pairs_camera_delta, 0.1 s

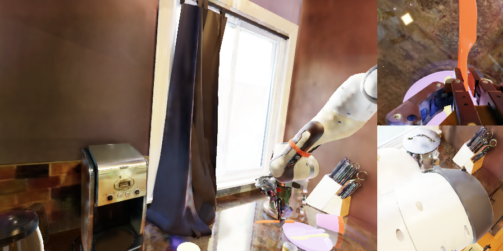R 412 419 811, 0 100 8, 2 -8 100, 14. Camera 538, 8 -99 -10

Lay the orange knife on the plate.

position x=+84 y=+7 z=-29 rotation rx=+0.6 ry=-3.0 rz=+0.1 grip=-14
